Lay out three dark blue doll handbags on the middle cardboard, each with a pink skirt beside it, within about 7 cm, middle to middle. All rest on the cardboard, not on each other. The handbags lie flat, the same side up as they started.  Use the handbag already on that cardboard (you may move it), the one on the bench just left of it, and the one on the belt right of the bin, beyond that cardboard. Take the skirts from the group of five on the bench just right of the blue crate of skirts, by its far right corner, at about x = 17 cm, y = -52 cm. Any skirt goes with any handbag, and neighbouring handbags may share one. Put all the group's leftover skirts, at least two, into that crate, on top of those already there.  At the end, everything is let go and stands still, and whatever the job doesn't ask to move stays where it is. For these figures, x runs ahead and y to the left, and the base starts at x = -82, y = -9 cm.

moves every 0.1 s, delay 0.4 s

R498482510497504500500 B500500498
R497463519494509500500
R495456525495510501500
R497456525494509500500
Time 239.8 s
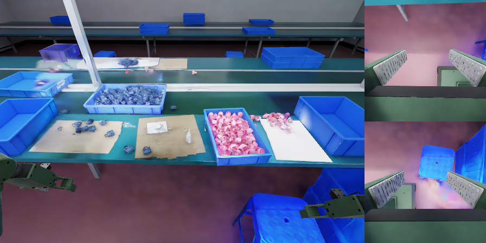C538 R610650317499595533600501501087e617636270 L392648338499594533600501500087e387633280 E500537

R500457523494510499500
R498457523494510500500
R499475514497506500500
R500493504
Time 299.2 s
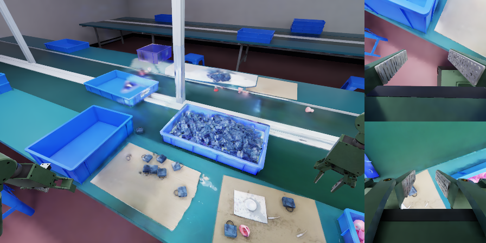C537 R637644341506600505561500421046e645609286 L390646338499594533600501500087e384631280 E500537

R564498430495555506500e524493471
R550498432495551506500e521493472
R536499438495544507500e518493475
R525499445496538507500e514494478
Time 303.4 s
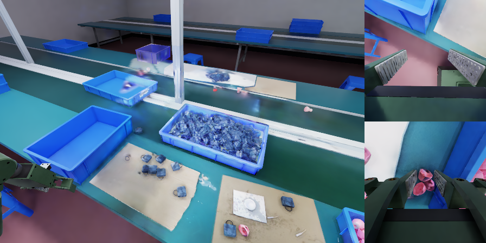C537 R698666273476597502403476507037e660620249 L390646338499594533600501500087e384631280 E500537

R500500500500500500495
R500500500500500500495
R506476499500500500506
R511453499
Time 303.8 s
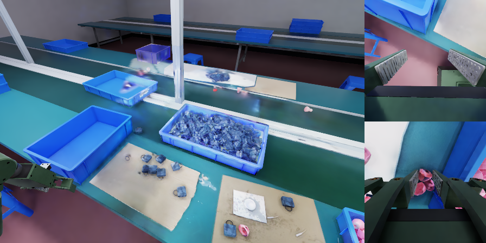C537 R698666273476597502403476507032e660619249 L390646338499594533600501500087e384631280 E500537

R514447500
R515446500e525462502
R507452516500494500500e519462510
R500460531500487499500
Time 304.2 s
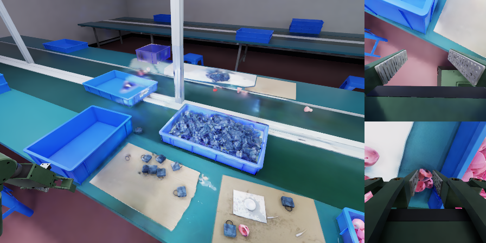C537 R700659272476597502403476506032e663615250 L390646338499594533600501500087e384631280 E500537

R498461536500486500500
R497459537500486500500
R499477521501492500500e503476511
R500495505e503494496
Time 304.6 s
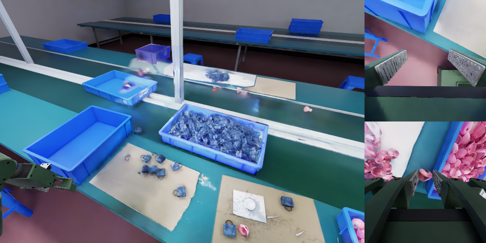C537 R704638277476597500403476500032e672600255 L390646338499594533600501500087e384631280 E500537

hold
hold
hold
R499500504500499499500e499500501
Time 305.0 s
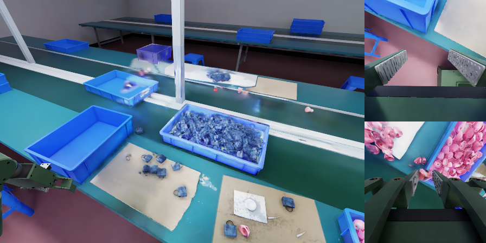C537 R703625289476597497404476484032e673587263 L390646338499594533600501500087e384631280 E500537

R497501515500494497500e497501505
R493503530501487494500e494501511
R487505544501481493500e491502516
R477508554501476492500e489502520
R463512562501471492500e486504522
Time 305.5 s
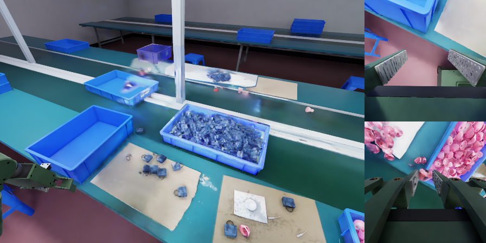C537 R703626290478597496404477482032e673587264 L390646338499594533600501500087e384631280 E500537

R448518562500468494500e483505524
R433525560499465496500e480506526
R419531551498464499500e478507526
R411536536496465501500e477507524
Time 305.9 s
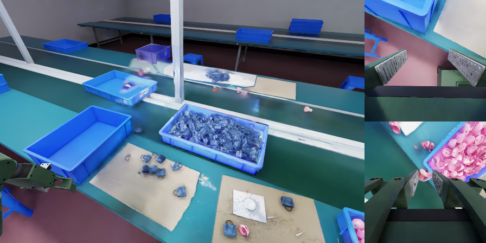C537 R695628311490599493413488453032e669588271 L390646338499594533600501500087e384631280 E500537

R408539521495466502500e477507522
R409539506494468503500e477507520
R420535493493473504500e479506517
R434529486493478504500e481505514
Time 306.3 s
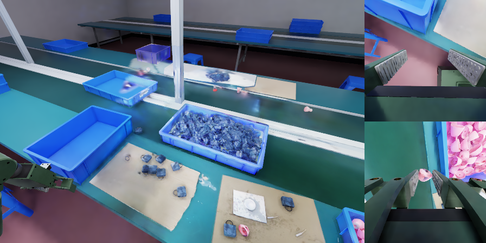C537 R663640336499599489449490415032e661591281 L390646338499594533600501500087e384631280 E500537

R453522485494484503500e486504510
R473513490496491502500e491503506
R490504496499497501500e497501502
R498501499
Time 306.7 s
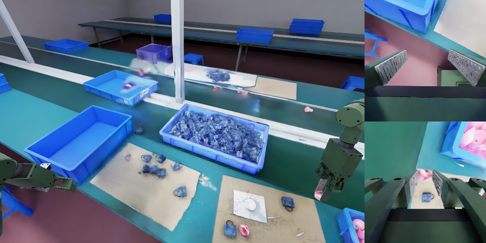C537 R626656338501598480491480402032e652594289 L390646338499594533600501500087e384631280 E500537

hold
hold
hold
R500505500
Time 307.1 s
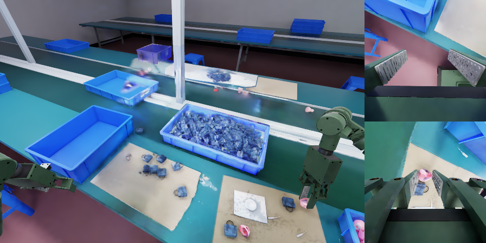C537 R616661334501597476503476403032e648595292 L390646338499594533600501500087e384631280 E500537

R501511500499499500500
R501509499
R500505500e493513499
R500502500500500500519e493512499
R498501499500500500519
R500500500500500500515
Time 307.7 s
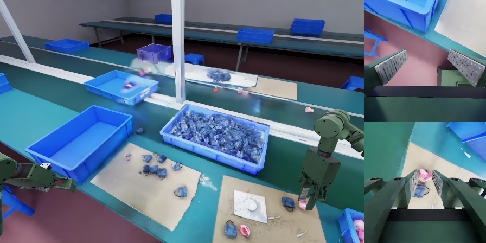C537 R616663334501597476504476403032e648596291 L390646338499594533600501500087e384631280 E500537

hold
hold
hold
hold
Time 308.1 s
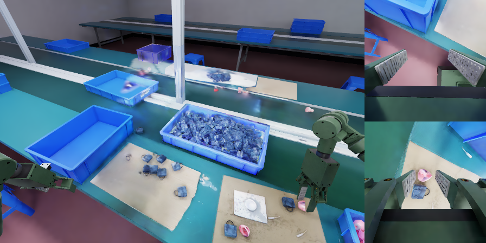C537 R616665334501597475504475403047e646599291 L390646338499594533600501500087e384631280 E500537

R499477506
R499454511
R515453506
R532459498501502500500e507491499
R537460495e508494498
R535462495500502500500
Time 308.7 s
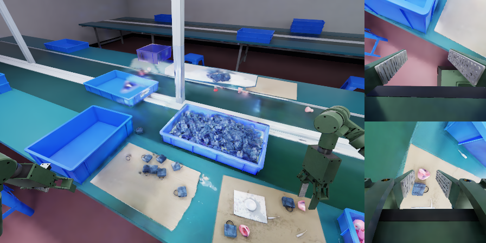C537 R616661335501597475504475403049e646597293 L390646338499594533600501500087e384631280 E500537

R520479498
R504495500
hold
hold
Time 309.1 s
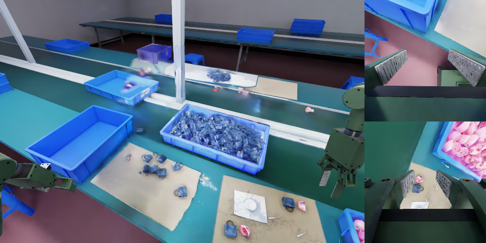C537 R627641335501597475503475403049e648591294 L390646338499594533600501500087e384631280 E500537

hold
R503501499500500501500e502501498
R511504497500500504500e507505492
R523508493501501506500e513510484
R534511488502502507500e519513476
R544513482503502509500e522515470
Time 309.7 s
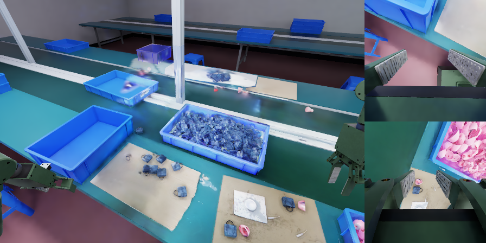C537 R632636334501597475501475403049e650588294 L390646338499594533600501500087e384631280 E500537

R553513475504503509500e524515464
R561512468505504508500e526512458
R565510461505503506500e525509456
R568506455506503504500e523505454
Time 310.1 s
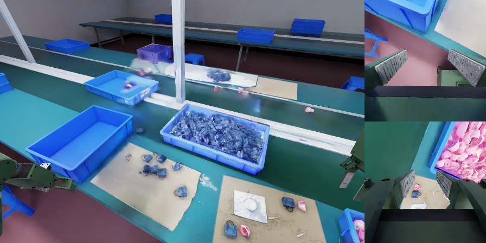C537 R644640330490597478503478402049e656592286 L390646338499594533600501500087e384631280 E500537

R568502450507504502500e521502453
R563497449506503500500e518498456
R558493449505502498500e516494459
R549491453505502497500e512493465
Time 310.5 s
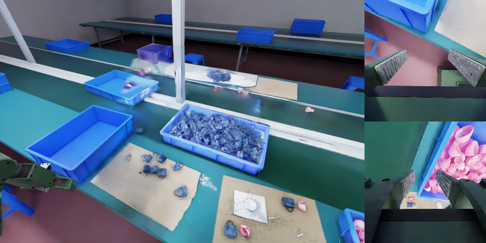C537 R671644315479597487501487401049e667597268 L390646338499594533600501500087e384631280 E500537

R540490459504501497500e509493471
R528491470503501498500e506493479
R516494483e504495488
R506497493e501498496
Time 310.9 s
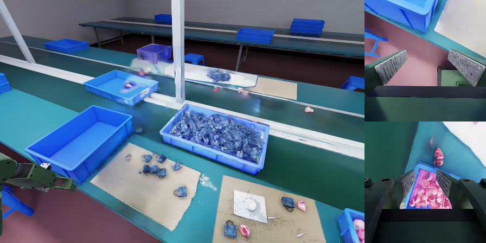C537 R698642293480598497497496400049e674596250 L390646338499594533600501500087e384631280 E500537

hold
hold
hold
hold
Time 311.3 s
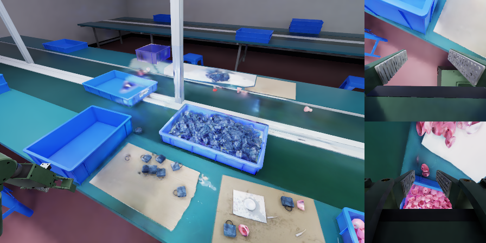C537 R708639282482598500496500400049e676594242 L390646338499594533600501500087e384631280 E500537

R499506500
R498512501500499499500
R498514500
R498514499
R497514500
R498510500
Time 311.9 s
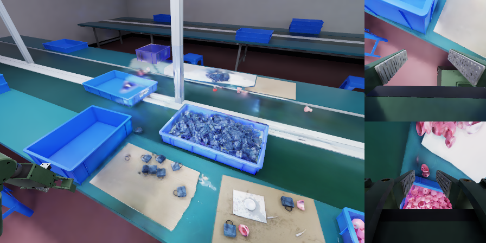C537 R708640282482598501496500400049e676594241 L390646338499594533600501500087e384631280 E500537

R498510500
R498512500
R497514499
R497514500
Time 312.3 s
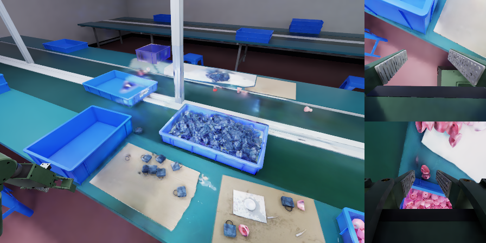C537 R707647283483599500497500400049e675599240 L390646338499594533600501500087e384631280 E500537

R497514500
R498510500
R498510499
R498513500
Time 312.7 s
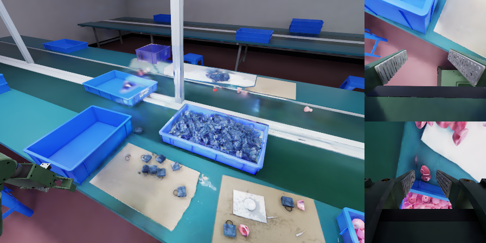C537 R706652283483599500497500400049e673602238 L390646338499594533600501500087e384631280 E500537

R498514500
R497513499
R497513499
R498514500
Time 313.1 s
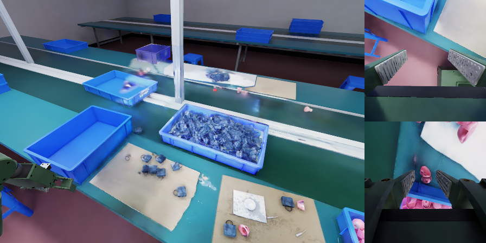C537 R705657283483599500497500400049e672605237 L390646338499594533600501500087e384631280 E500537

R498514500
R497513500
R498508500
R499504499
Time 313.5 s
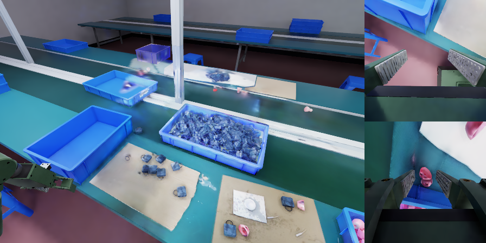C537 R704663283483599500497500400049e670608236 L390646338499594533600501500087e384631280 E500537

R500502499501500500495
R500500500501500500495
R500500500500500500493
R500500500500500500493
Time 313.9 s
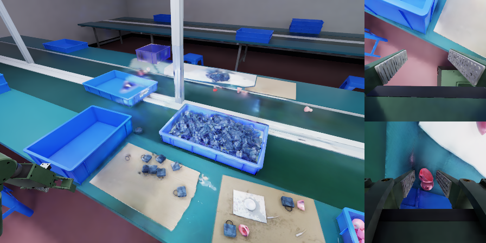C537 R703667283483599500497500400049e669610235 L390646338499594533600501500087e384631280 E500537

R500500500500500500493
R500500500500500500493
R500500500500500500493
R500500500500500500493
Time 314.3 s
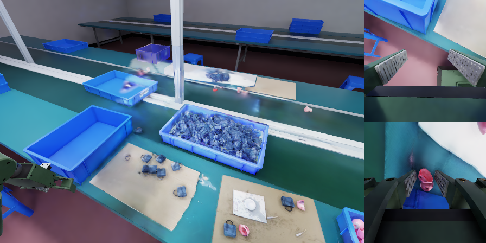C537 R703668283483599501497501400042e668610235 L390646338499594533600501500087e384631280 E500537

R500500500500500500493
R500500500500500500493
R500500500500500500495
R500500500500500500493
